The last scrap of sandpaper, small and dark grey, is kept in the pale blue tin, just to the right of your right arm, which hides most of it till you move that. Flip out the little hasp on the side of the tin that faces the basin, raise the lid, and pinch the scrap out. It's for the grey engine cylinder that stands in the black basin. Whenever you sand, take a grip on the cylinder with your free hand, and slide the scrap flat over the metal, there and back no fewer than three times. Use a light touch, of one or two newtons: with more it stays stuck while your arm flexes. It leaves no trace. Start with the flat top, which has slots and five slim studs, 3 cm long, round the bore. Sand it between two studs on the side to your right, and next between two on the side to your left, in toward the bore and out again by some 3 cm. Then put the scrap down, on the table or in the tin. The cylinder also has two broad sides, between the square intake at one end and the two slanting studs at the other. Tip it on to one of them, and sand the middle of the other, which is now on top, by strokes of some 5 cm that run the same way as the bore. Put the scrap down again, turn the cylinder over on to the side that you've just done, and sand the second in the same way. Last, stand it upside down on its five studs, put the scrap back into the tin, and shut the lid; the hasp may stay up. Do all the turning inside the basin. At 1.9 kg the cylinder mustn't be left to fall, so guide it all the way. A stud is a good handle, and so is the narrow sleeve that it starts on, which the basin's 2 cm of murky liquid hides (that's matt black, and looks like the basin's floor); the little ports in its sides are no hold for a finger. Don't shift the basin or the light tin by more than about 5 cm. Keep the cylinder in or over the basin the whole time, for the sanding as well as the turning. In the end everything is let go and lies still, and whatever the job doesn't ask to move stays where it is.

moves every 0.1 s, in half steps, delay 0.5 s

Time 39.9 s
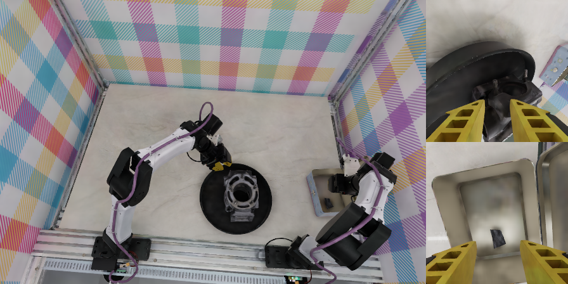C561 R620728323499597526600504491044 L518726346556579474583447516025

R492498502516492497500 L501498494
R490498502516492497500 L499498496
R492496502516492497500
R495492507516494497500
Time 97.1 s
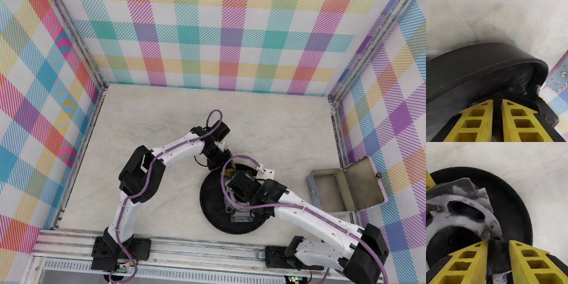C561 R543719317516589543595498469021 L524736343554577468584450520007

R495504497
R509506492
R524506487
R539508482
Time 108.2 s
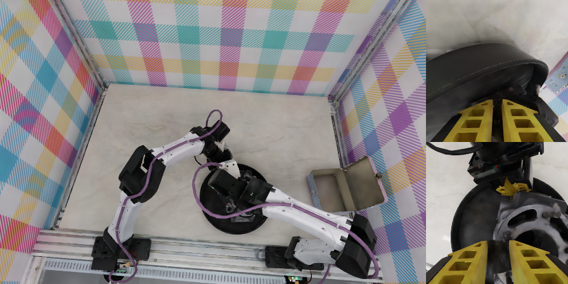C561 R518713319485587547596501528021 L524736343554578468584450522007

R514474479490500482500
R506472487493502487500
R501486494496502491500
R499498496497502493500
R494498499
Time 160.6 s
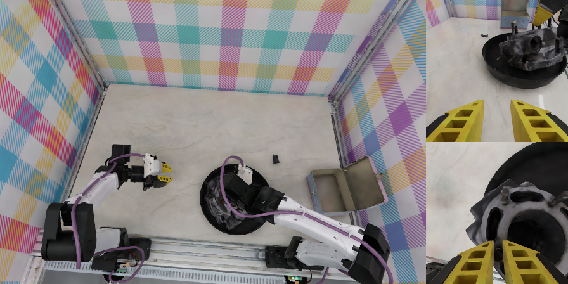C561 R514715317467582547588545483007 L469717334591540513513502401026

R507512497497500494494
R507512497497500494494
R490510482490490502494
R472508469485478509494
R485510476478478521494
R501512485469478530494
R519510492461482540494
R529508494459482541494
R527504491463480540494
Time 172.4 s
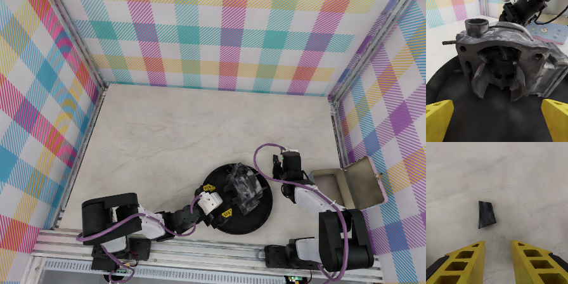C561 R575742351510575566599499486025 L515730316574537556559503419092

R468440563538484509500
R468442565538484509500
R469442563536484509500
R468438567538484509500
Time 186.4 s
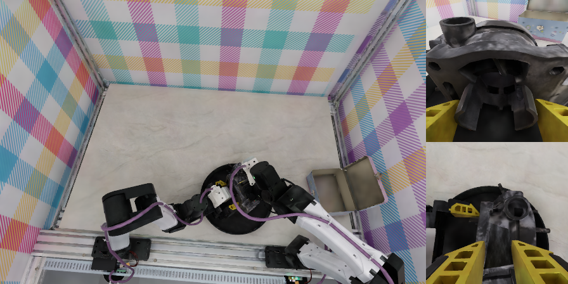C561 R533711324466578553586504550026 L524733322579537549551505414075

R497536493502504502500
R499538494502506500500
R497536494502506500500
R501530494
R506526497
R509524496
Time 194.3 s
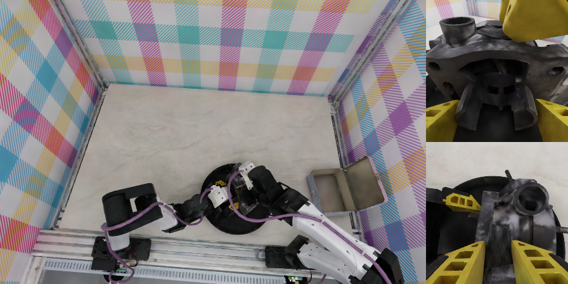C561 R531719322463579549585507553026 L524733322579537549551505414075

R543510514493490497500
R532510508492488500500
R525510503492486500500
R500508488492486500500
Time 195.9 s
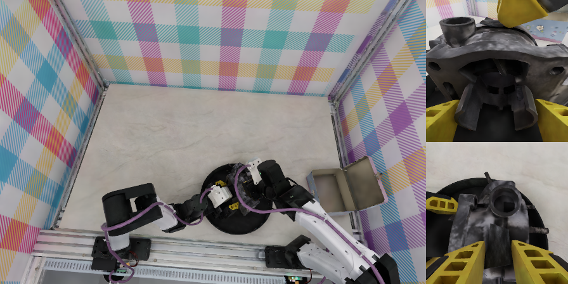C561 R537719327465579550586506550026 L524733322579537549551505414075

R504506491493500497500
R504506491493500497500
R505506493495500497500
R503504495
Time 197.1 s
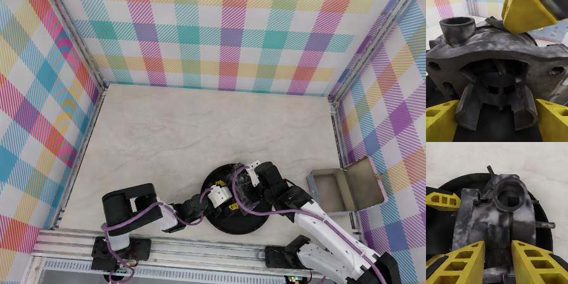C561 R537720325466580549587507549026 L524733322579537549551505414075

R504494491493500497500
R511490482488500492500
R509468484491500494500
R506452491493500497500
R497434505502500502500
R491424514507500505500
R507446537509508504500
R526472560507514503500
R543494575506520501500
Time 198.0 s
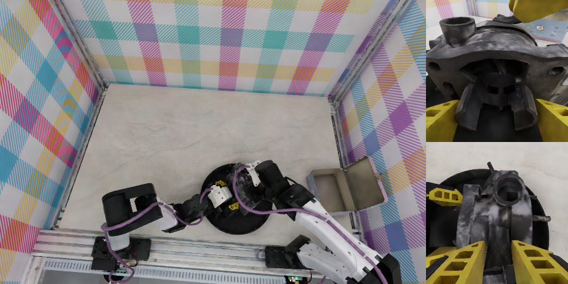C561 R538717323468583546587506549026 L524733322579537549551505414075

R533496567506516501500
R526494570511512502500
R526490581515514503500
R536496593515520505500
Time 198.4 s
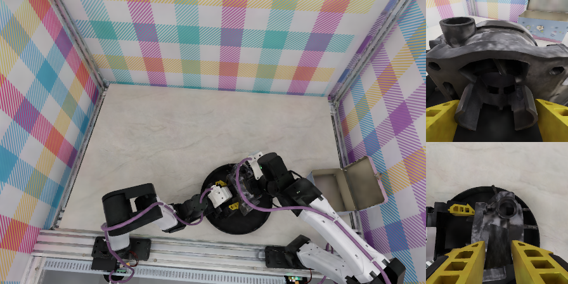C561 R537706326467580549588507548026 L524733322579537549551505414075

R528494580515514505500
R526500581515512503500
R526506583515512503500
R534518591515516501500
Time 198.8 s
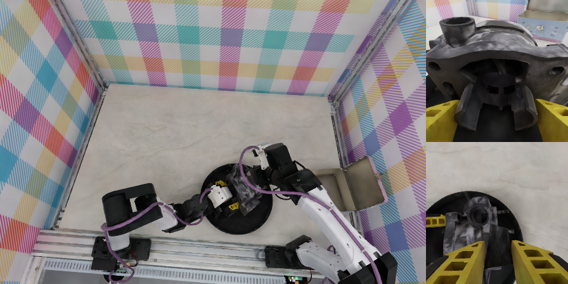C561 R545708334476583551593505536026 L524733322579537549551505414075

R529514578513512502500
R531514577515512501500
R538518578516514501500
R545524585518516500500
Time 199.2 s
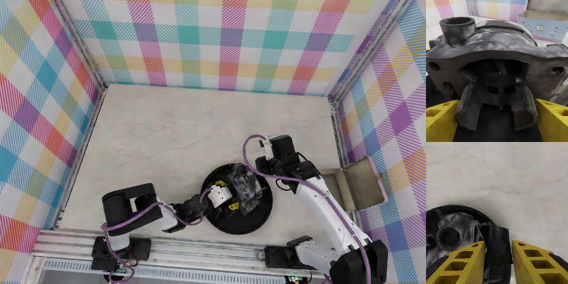C561 R551712344482583553597505525026 L524733322579537549551505414075

R536518570516512501500
R537528564516512499500
R540538559516512499500
R548558560514516497500
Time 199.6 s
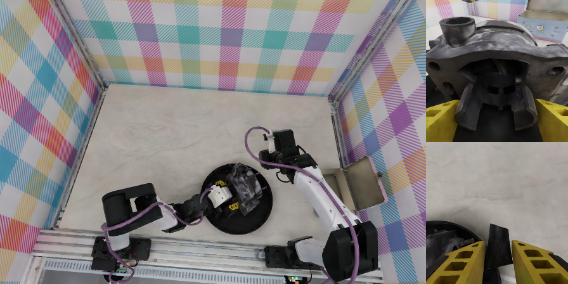C561 R556718352487583554599505516026 L524733322579537549551505414075

R541552543510512498500
R536560519502510498500
R535566501497508496500
R537578491491510498500
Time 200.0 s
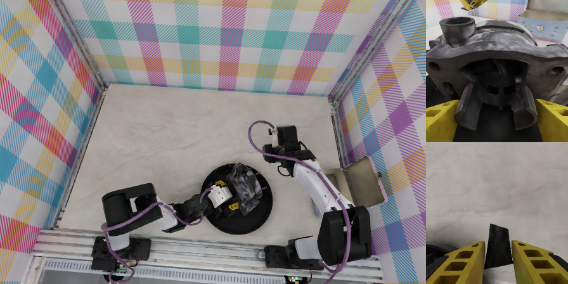C561 R561723361491581557599505509026 L524733322579537549551505414075

R534580487489508496500
R531566490491508498500
R525552493495506497500
R522548496
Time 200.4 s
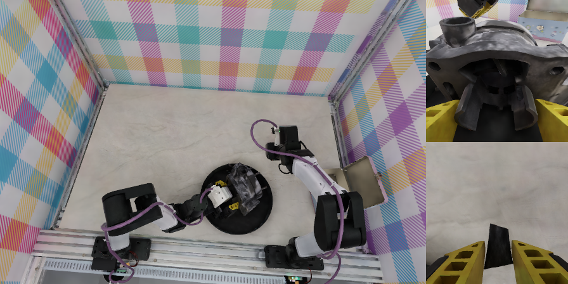C561 R566730366495581558600504504026 L524733322579537549551505414075

R518548497
R514544497
R514534499
R515530501
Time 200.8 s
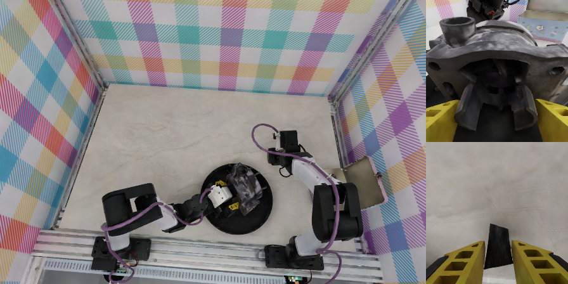C561 R570740363497585552600503500026 L524733322579537549551505414075

R514530499
R514532497
R513534495
R514534497
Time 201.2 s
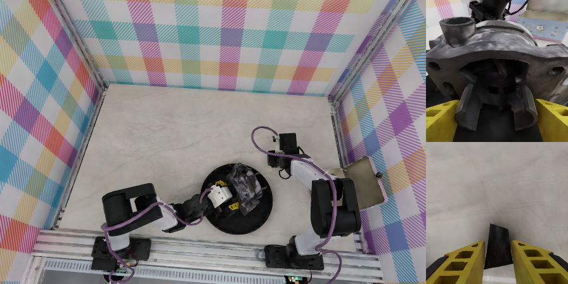C561 R570745363498586551600502500026 L524733322579537549551505414075

R514530497
R513526495
R513520495
R513518495
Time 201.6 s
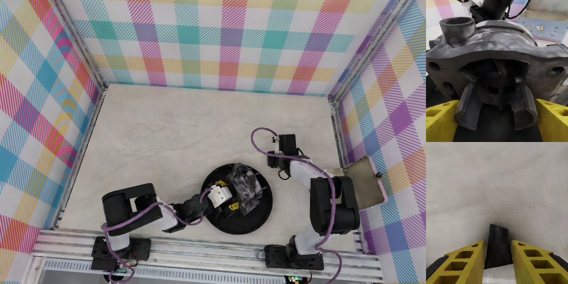C561 R570747363498586552600502500026 L524733322579537549551505414075

R513518495
R513520493
R511518494
R507510497
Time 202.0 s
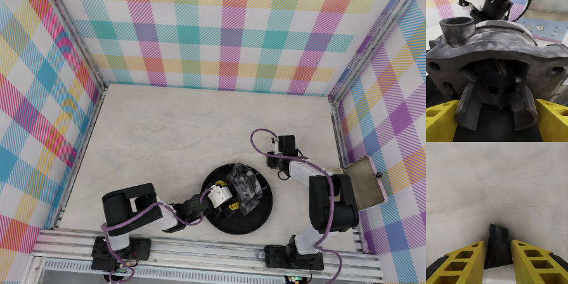C561 R570748363498586552600502500026 L524733322579537549551505414075

R504504501
R504504499
R502504500
R502504498
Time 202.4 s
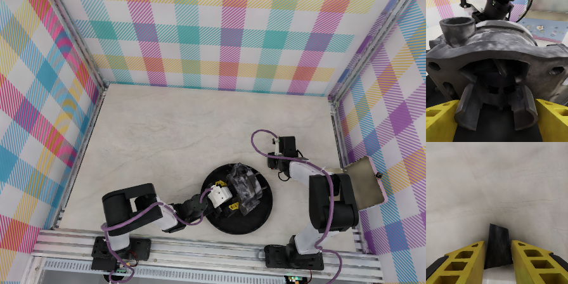C561 R571750363499585552600502499026 L524733322579537549551505414075

R501504496
R501504496
R501504496
R501504496
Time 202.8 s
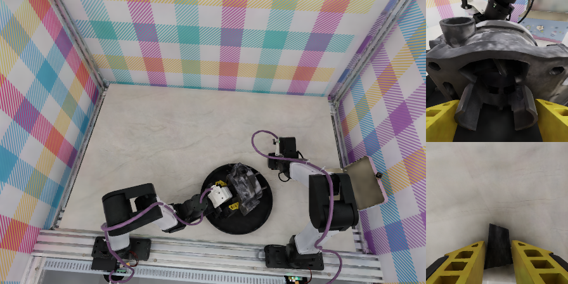C561 R572750363499585553600502498026 L524733322579537549551505414075

R501504496
R501504496
R499502496498500500514
R500502498498500500509
R500500498498500500505
R500498498
R499494504
R500490508
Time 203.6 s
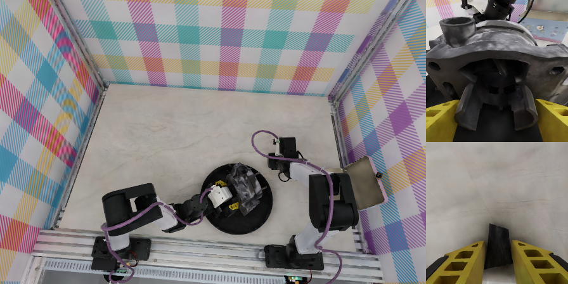C561 R572750363499585553600502498027 L524733322579537549551505414075

R499490515
R500490520
R498490521
R497492517
R497494515
R496496513
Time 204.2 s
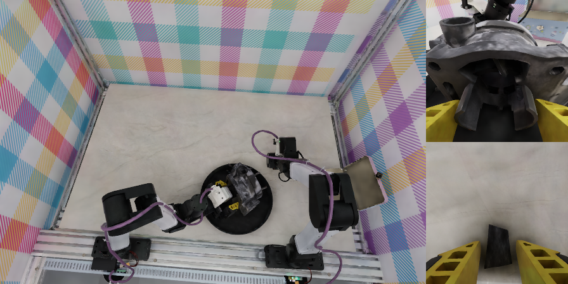C561 R572750364499585553600502498035 L524733322579537549551505414075

R496494511
R495494507
R495494507
R495494507
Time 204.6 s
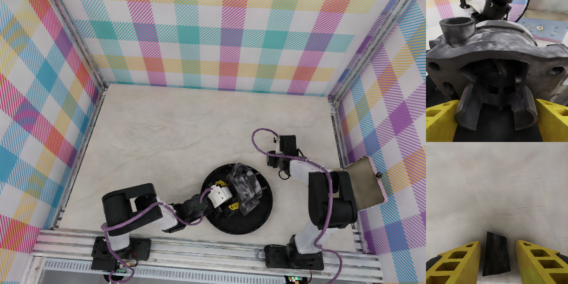C561 R572750365500585553600502497035 L524733322579537549551505414075

R495494507
R495496507
R495496505
R494496503
R496496503
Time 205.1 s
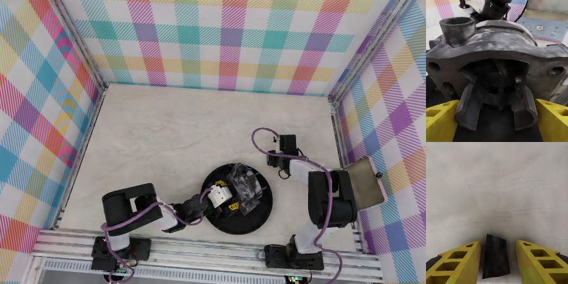C561 R573750366500585553600502497035 L524733322579537549551505414075

R496496503
R496496503
R496496503
R496496503
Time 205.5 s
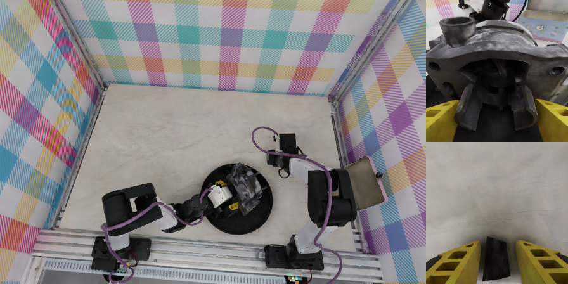C561 R573750366500585552600502497035 L524733322579537549551505414075

R496496503
R496496503
R496496503
R496496503
R498496502
R496494503
R494492503
R494492503
R498492502
R498494502
R499494504
R499494504
R499494504
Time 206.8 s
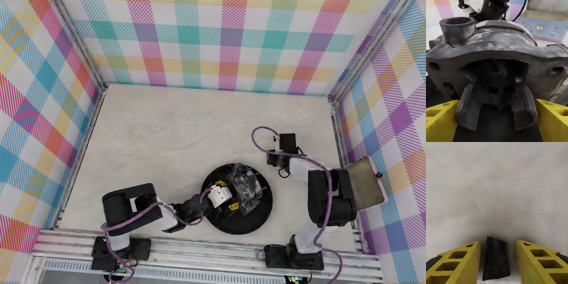C561 R573750366500586551600502497035 L524733322579537549551505414075

R498494502
R499494504
R498494502
R498494502
R498494502
R498494502
R498494502
R499494504502500500495
R499494504502500500495
R499494504502500500492
R501494504502500500492
R501494504502500502492
R501494504502500502492
R501494504502500500492
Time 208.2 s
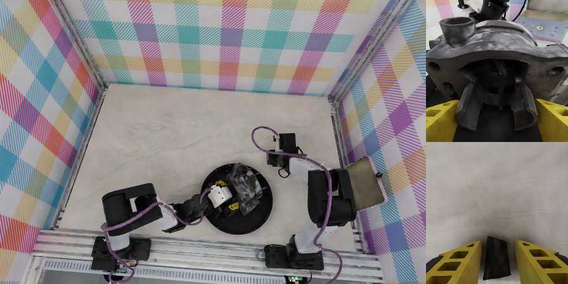C561 R572750366500586551600502498032 L524733322579537549551505414075

R501494504502500500492
R503494504502500500495
R500498502500500500495
R502500500500500500506
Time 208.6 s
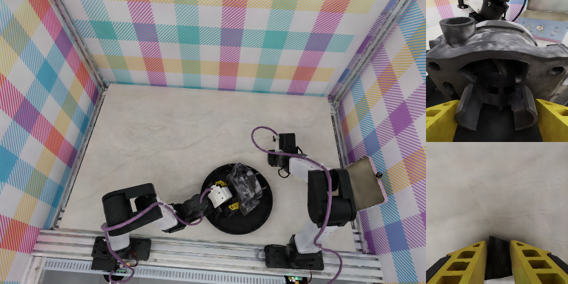C561 R572750366500586551600502498022 L524733322579537549551505414075

hold
hold
hold
R500494498
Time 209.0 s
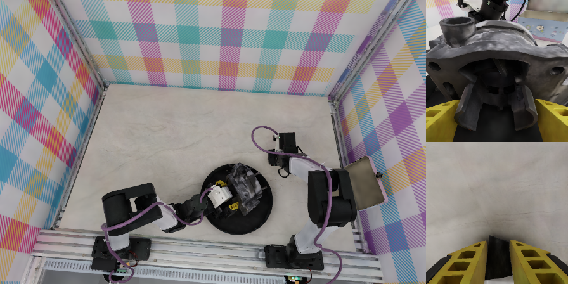C561 R572749367500585552600502498022 L524733322579537549551505414075

R500486498
R501500473485500499500
R504518446473500499500
R496484448473498499500
R488440458480496500500
R480394471490494500500
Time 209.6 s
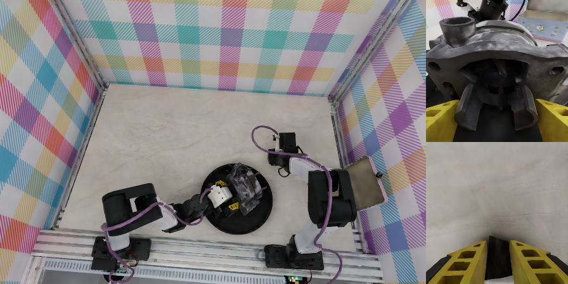C561 R572749367500585552600502498022 L524733322579537549551505414075

R475374474494492501500
R470384459492488502500
R469400445488488502500
R455412435490482502500
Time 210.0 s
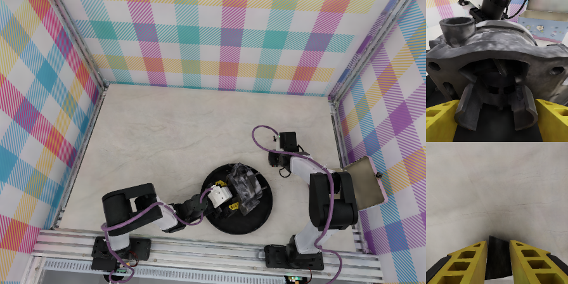C561 R572746364500588547600501498022 L524733322579537549551505414075

R443412436494478503500
R425424429496470503500
R416434425499466504500
R418456424501466504500
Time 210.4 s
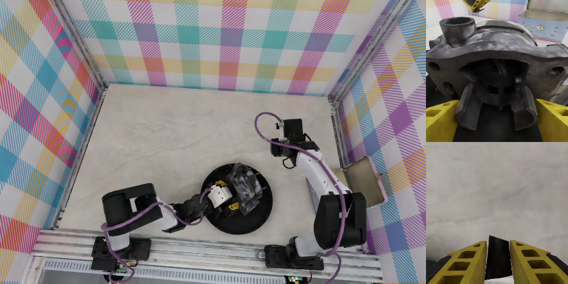C561 R569722365497584553600502501022 L524733322579537549551505414075

R423470429503468504500
R436480441505472503500
R439504439505476503500
R440526432505478503500
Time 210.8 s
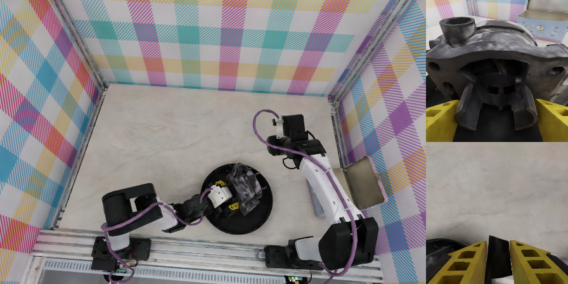C561 R559705358489581557599504512022 L524733322579537549551505414075

R453538446502484502500
R455546460503490504500
R457556470503496504500
R452568464500496502500
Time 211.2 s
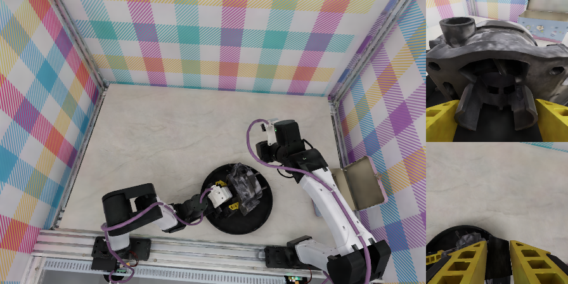C561 R547694349477576561596506529022 L524733322579537549551505414075

R463568465498496498500
R477556474499498496500
R488550480499500496500
R493544483499500494500
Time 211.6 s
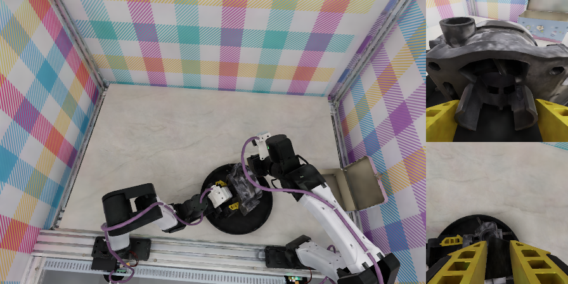C561 R538697339467573560591508540022 L524733322579537549551505414075

R495542485497500494500
R497538486
R500538488497500494500
R502536489
